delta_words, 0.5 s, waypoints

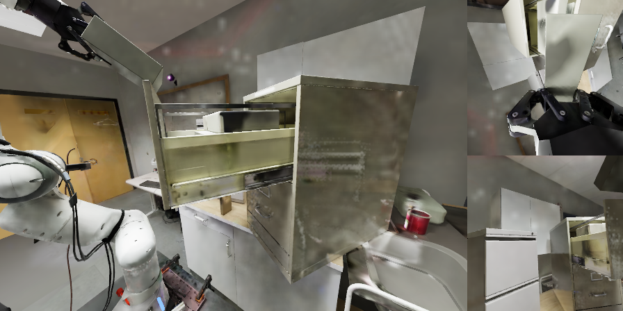R -364 -222 519, 62 52 59, -51 83 -20, 56. Camera 651, -1 23 97, 100 5 0

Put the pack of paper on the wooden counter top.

R left 98 down 63 away 61 tipnear 3 cw 12 tipleft 3 close 41
